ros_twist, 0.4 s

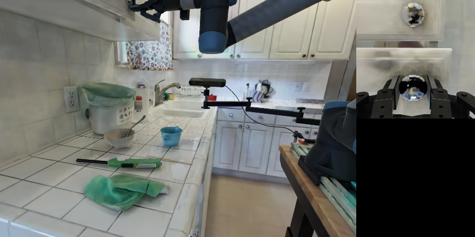R 668 79 520, 100 -9 0, 0 0 -100, 30. Camera 386 635 304, 23 -94 -25, -97 -24 2

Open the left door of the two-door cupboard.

twist: {linear: {x: -0.148, y: 0.072, z: 0.000}, angular: {x: 0.00, y: 0.00, z: -0.16}}
gripper: {position: 0.018}
